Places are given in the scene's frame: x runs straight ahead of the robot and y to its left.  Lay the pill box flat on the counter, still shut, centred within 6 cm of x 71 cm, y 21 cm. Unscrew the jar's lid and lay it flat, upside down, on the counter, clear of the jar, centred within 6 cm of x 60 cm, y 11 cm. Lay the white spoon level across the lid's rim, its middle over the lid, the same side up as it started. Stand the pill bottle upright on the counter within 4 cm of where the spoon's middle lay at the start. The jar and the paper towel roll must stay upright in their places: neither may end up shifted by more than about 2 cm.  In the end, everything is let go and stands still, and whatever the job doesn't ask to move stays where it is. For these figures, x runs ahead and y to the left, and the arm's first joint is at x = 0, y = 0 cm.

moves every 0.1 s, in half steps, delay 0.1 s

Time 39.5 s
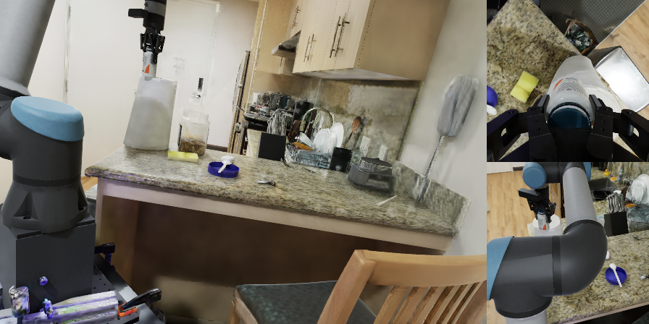C515 R409505567500600500427500569047

hold
hold
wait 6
R501474496
R504448493
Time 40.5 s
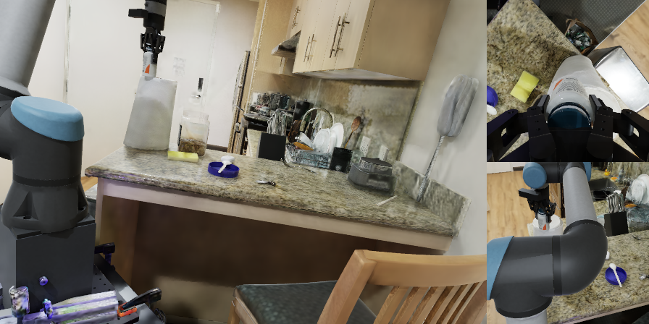C515 R409504567500600500427500569047

R528450459
R552470426
R571506399
R572526397
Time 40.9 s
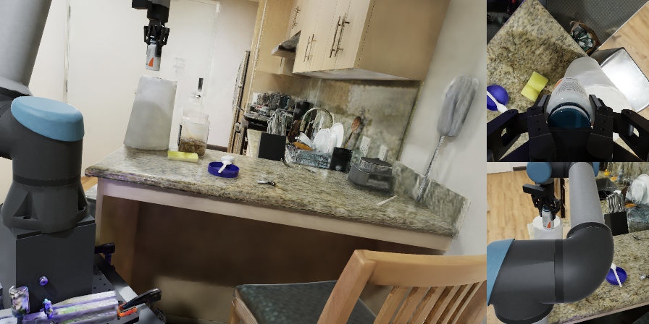C515 R415498559500600500427500569047

R572560397
R569578399
R568594402
R565594404
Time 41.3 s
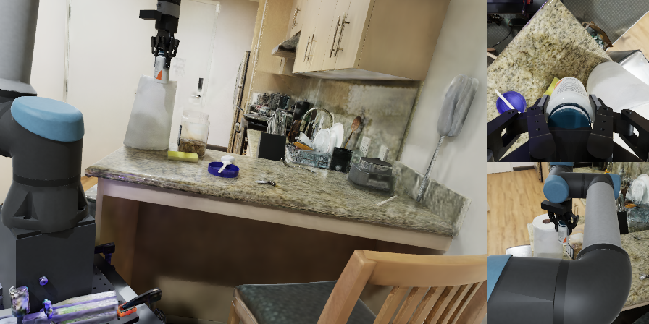C515 R428509540500600500427500569047

R565596404
R566596402
R565598405
R562600407
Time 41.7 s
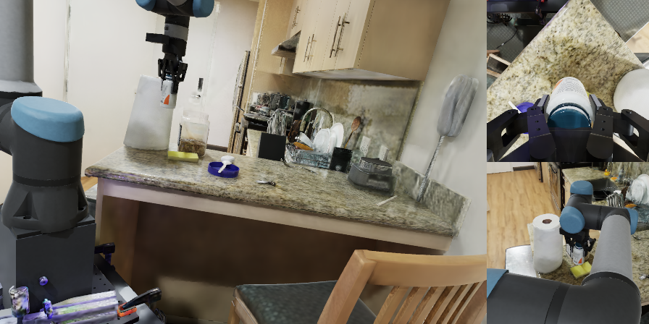C515 R439525525500600500427500569047

R554610419
R547618429
R529630457
R515638473
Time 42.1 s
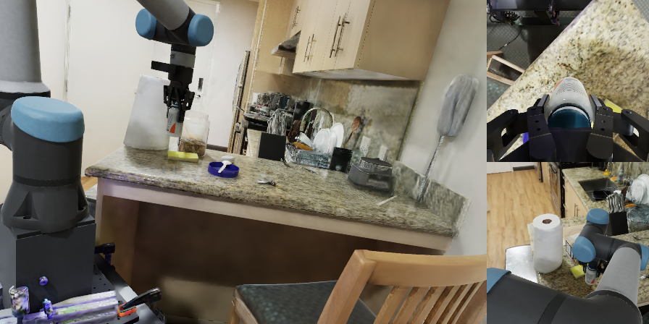C515 R451548508500600500427500569047

R502626492
R499608496
R498574499
R497552497
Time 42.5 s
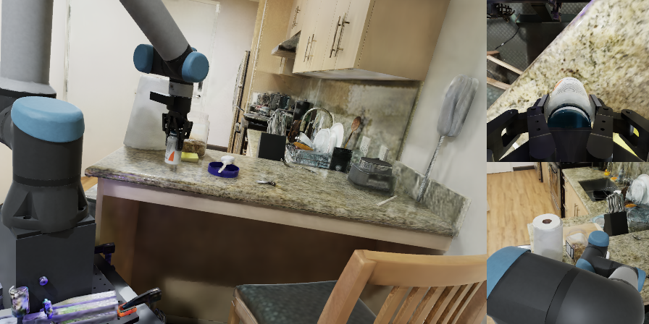C515 R452567507501600501427500569047

R497524497
R497512497
R499504497
R499504497
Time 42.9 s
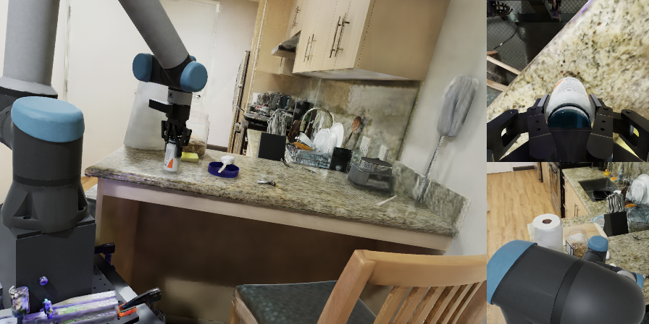C515 R452573507500600500427500569047

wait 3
R498502499500500500538
R498502499500500500538
R500502500500500500538
R499500502500500500530
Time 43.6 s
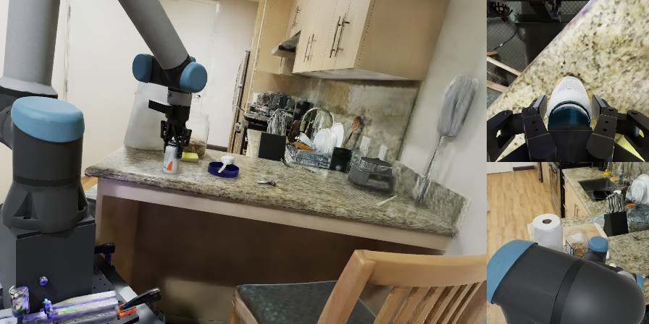C515 R452574506500600500427500569061

R499474502500500500518
R499446502500500500506
R501416503
R501404503
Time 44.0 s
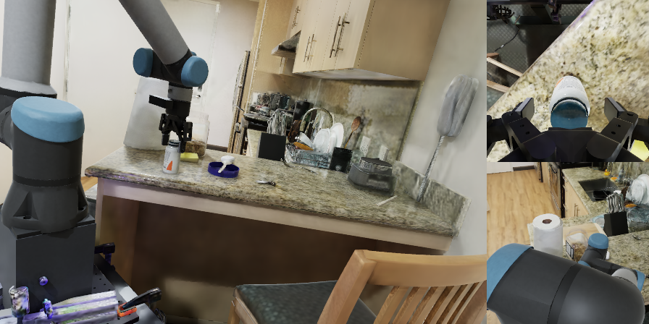C515 R452568506500600499427500569085

R503396503
R503396503
R503410503
R501424503
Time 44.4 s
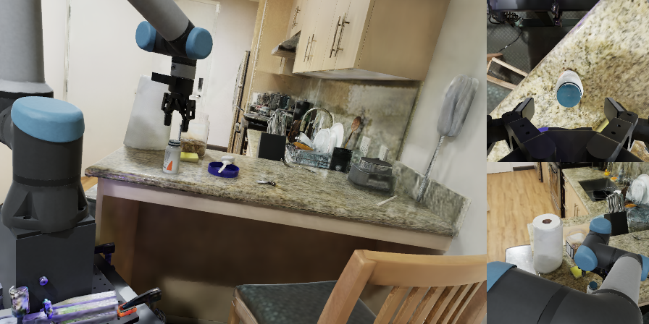C515 R452551506499600499427500569085

R501456503
R501478503
R501494503
R501494503
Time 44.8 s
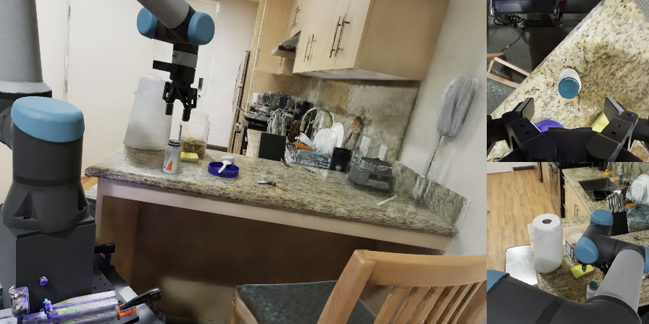C515 R452544506500600499427500569085

R501496503
hold
hold
hold
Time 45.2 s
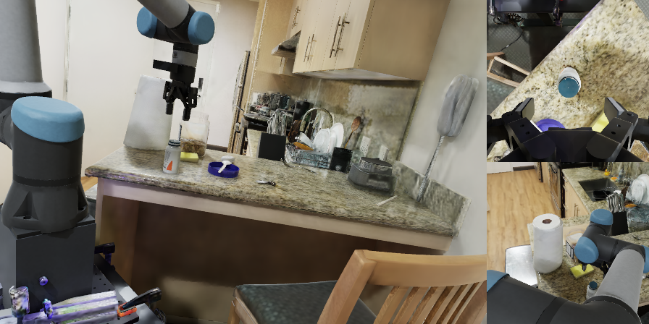C515 R452544506500600500427500569085

hold
hold
hold
hold
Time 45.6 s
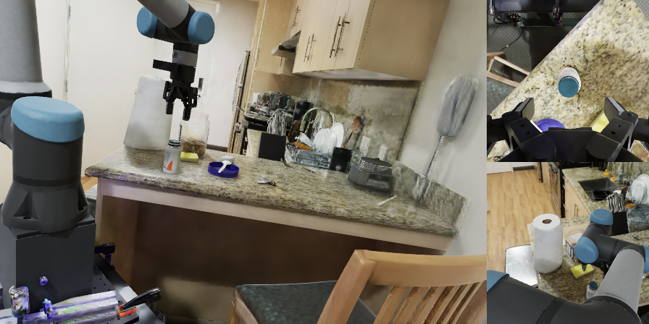C515 R452544506500600500427500569085

hold
hold
hold
hold
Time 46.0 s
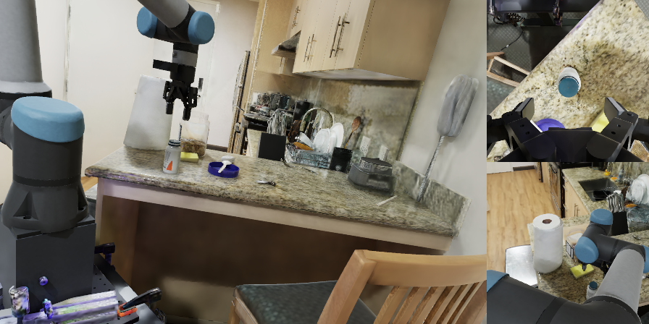C515 R452544506500600500427500569085

hold
hold
hold
hold
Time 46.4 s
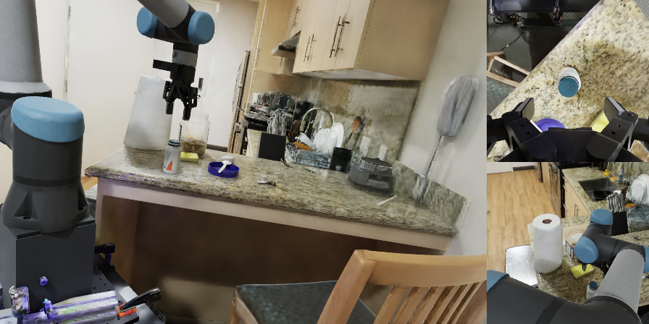C515 R452544506500600500427500569085

done
